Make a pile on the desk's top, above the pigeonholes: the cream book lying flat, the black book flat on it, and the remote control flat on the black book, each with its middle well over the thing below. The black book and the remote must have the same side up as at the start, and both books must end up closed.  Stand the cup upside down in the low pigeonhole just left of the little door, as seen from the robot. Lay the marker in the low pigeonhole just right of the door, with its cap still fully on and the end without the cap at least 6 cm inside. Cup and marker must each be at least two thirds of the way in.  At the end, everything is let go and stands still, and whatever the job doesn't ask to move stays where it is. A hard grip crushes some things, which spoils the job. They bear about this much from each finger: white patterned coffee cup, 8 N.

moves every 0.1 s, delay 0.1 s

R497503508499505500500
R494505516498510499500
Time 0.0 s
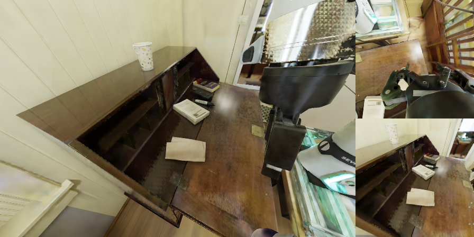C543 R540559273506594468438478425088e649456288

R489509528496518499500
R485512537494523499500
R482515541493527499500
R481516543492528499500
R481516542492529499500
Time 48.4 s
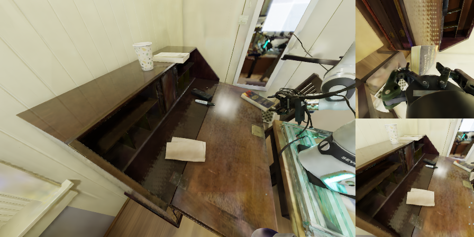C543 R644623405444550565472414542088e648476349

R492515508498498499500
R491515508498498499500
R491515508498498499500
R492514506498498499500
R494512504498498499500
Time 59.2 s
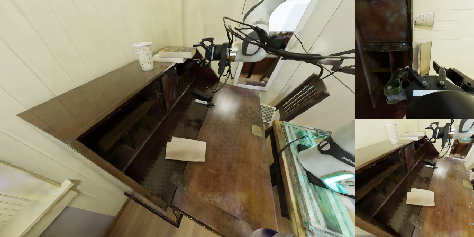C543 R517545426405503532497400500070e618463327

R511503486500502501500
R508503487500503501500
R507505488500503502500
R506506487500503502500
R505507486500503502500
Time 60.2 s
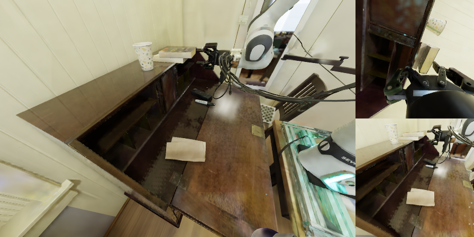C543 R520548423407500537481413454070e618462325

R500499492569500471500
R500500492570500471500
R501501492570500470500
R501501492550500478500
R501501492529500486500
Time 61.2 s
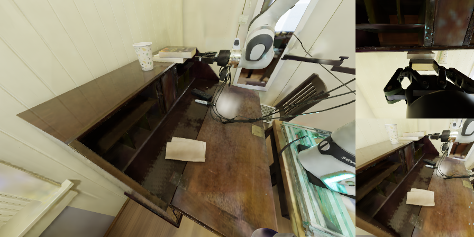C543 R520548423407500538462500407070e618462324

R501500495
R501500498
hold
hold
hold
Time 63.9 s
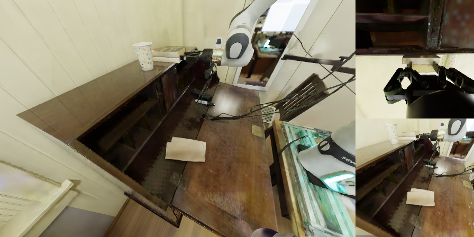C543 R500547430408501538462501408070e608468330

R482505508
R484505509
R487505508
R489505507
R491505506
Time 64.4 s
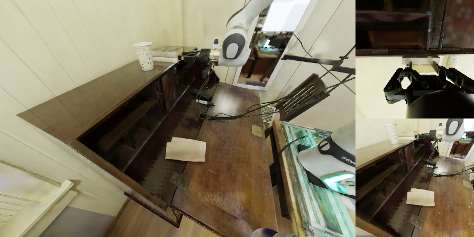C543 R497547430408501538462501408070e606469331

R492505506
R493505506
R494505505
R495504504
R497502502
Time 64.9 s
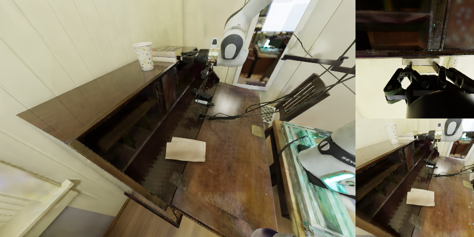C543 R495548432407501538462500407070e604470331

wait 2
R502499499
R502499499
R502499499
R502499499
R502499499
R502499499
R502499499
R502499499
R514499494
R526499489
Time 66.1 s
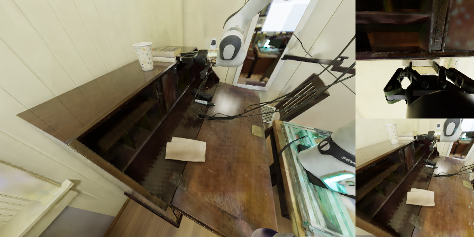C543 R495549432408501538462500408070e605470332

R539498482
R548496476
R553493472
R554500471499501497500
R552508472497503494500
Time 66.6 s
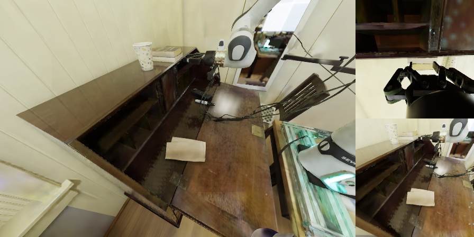C543 R510551429409505541459498409070e610466328

R542510474496503493500
R536519477494505488500
R532526481492506485500
R530532484490508483500
R527534484488509482500
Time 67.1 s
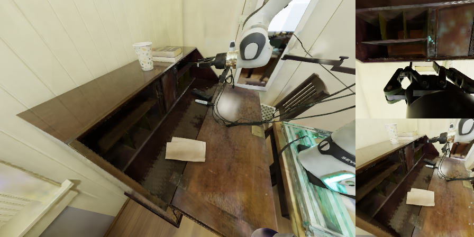C543 R523562425416525548450497413070e614463323

R525536484487510482500
R524536485487511482500
R523536487488511482500
R523536490488511482500
R522537494488511482500
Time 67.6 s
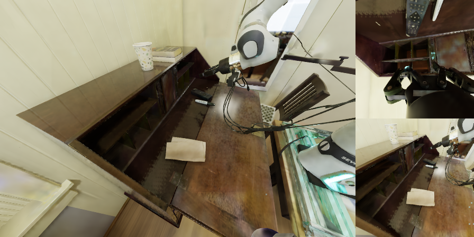C543 R533575421431550552439497421070e613462321

R520541496487512482500
R511532499491508487500e478510509
R504536502493506490500e473514513
R500538505495505493500
R501540506496504493500
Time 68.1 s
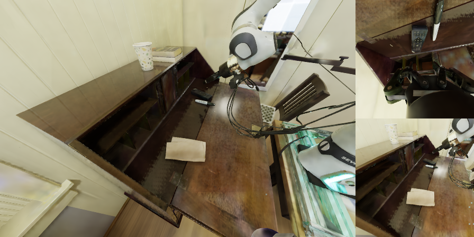C543 R539587419445566551431499428070e608465323

R501537508496504494500
R501528507497503495500
R498522508499502497500
R497518507
R496516506
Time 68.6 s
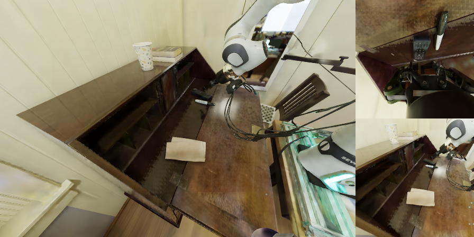C543 R540597421450571550428499430070e602469327

R496515505500501499500
R495514505e485509502
R495513505e485509501
R495513505
R494512504
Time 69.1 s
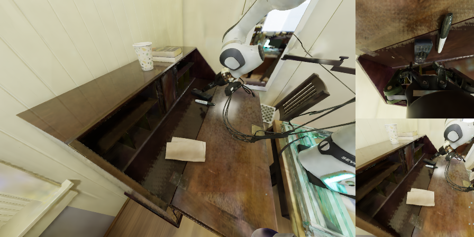C543 R539601422452572551428500431070e598472328

R495509504
R496506504
R496504503
R496503502
R497502501
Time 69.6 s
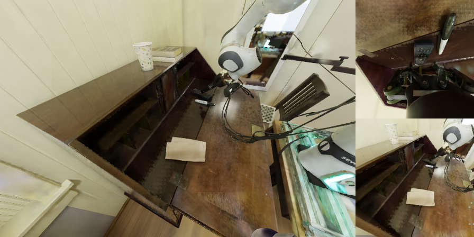C543 R539603422452571551428500431070e596473328

R498502501
hold
hold
hold
hold
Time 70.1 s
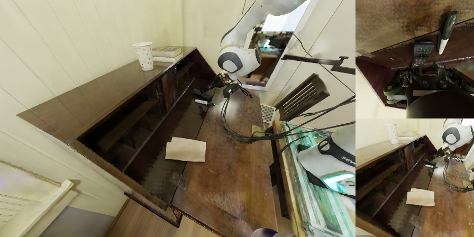C543 R538604423451571551428500431070e595474329

hold
R497507504
R494513507501499499500
R493514508
R494517508
R494517507
R495516506
R497512505
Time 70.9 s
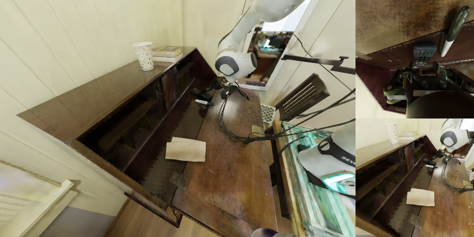C543 R536609425451571551428500431070e592477331

R498511504
R499510503
R500510502
R500510501e490507498
R500509500e490506497
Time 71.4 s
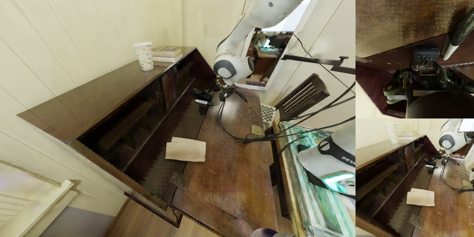C543 R535612426452571551428501431070e590480332

R500506499
R499504498
R500502499
hold
hold
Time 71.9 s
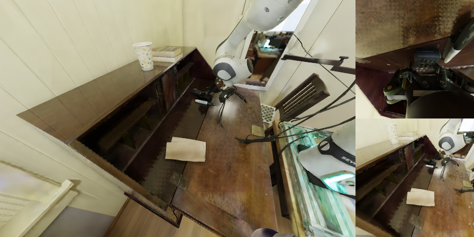C543 R535613426452571551428502430070e588481332

hold
hold
hold
hold
hold
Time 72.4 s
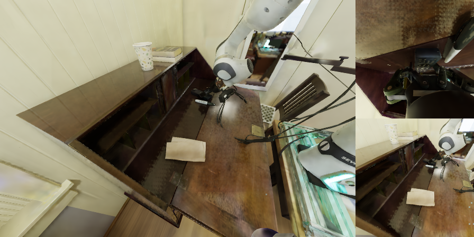C543 R535614426452571551428501431070e588481332

hold
hold
R500500499500499500460
R500500499500499500460
R500500499500499500460
R500500499499499500460
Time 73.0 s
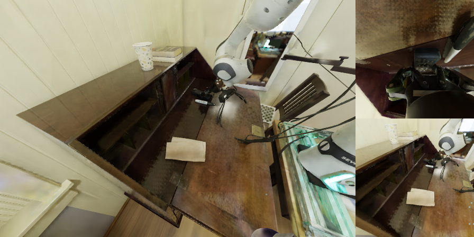C543 R535614426452571551428501431056e588481331

R502486498499499500460
R504472498500499500460
R504449496500498500460
R505428493500497500490
R502413490500494501490
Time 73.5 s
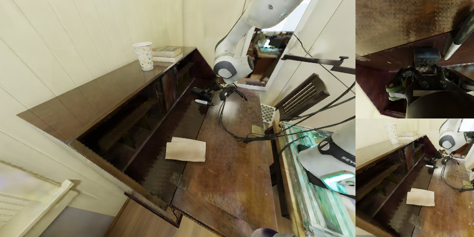C543 R535604427451572549430502428056e593476329

R503429489500495501490e543462477
R503428487500494502490e546463473
R503429484499492501490
R500424481499490500490
R499416481500489500490
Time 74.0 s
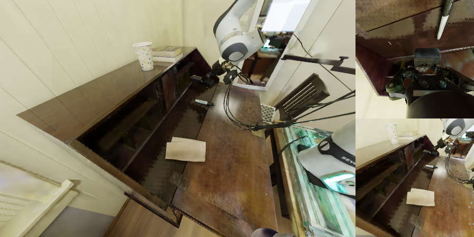C543 R533582426446572544438501422056e604467323

R500411481500489501490
R501411481500488502490
R502413480499488502490
R500415482499488502490
R498417485499488502490
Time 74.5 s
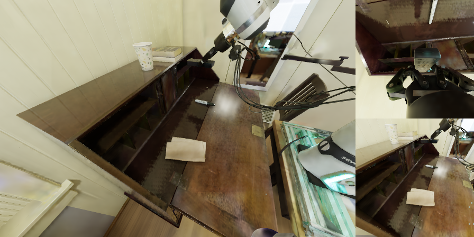C543 R528549422440572534452501412056e619459313

R484425493500489502490
R469431502500490501490
R459451512501493501490
R453469519501496500490
R450484524
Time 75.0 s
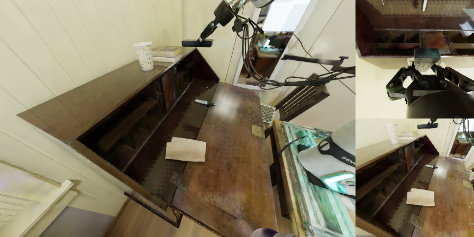C543 R518530421436572527461500408056e623458311

R460493521
R458496523
R456495523
R452493525
R460492521
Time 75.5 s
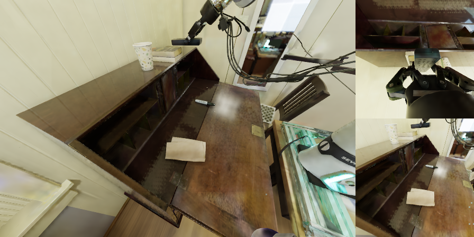C543 R504531427437573527462500408056e613462317

R458493522
R456493523
R451492524
R459492521
R458493522
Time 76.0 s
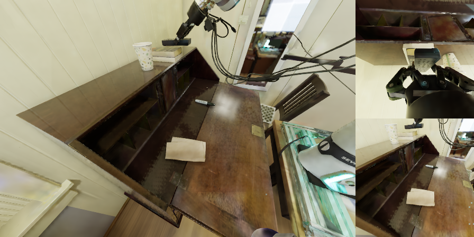C543 R490532432437573527462500408056e603468324

R459493522
R460492522
R466492519
R471495518
R476497516
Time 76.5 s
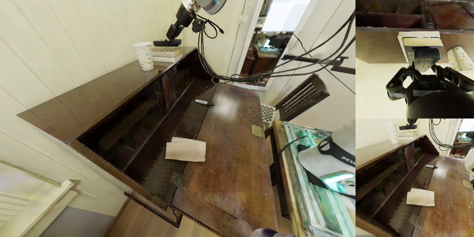C543 R480533436436573526462500408056e596474329

R481496514
R486498512
R490498510
R492499508
R494499507
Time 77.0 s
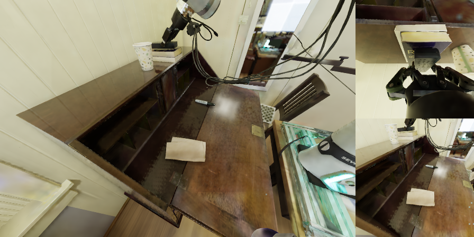C543 R475536438437573526462501408056e592478332

R495499507
R496499506
R497499506
R497499506
R497499506
R497499506
R497499506
R497499506
R497499505
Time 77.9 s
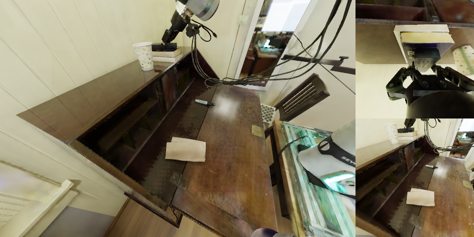C543 R475537439437573527462501408056e591479332

R498499505
R499499503
R500499502
hold
hold
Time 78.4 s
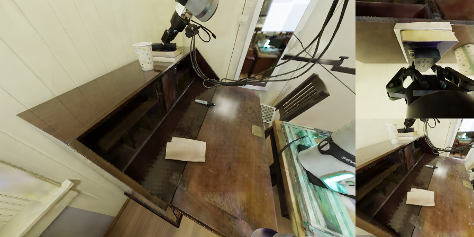C543 R474537440436572527461501408056e590480333

hold
hold
hold
hold
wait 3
R500499499500499501532
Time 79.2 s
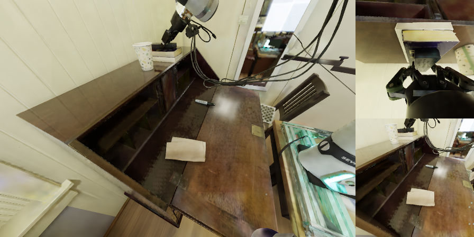C543 R474537440436572527462501408056e590480333

R500499499500499501532
R507488496500499500532
R515477493499500500524
R524472482499500500515
R533471472499500500505
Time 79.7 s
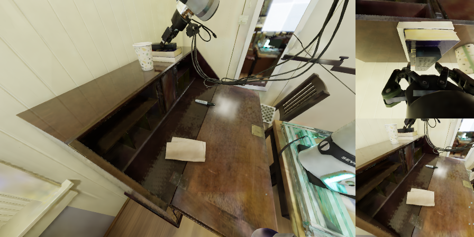C543 R476532441434570528462501408088e593477331

R539477464
R542490456
R542502450
R541512446
R533513455
